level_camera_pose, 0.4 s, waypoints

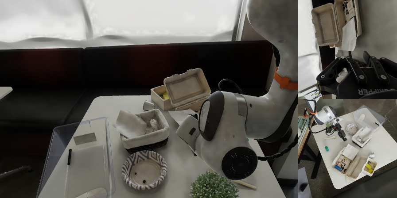R 107 495 519, -11 53 84, 7 85 -52, 40. Camera 581, -4 56 83, 100 8 0
R527624380489553584507585448040

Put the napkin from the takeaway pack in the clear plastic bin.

R525633394488553584507585447040
